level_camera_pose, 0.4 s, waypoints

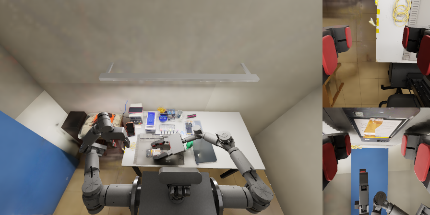R -71 1191 433, -91 37 -19, 20 -1 -98, 106. L -356 1082 447, 0 100 1, 100 0 -5, 106. Camera 1219, 0 78 63, 100 0 0
R482798358409537481520499402106 L411771362500600501600500495106

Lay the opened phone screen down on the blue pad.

R483798358409537481520499402048
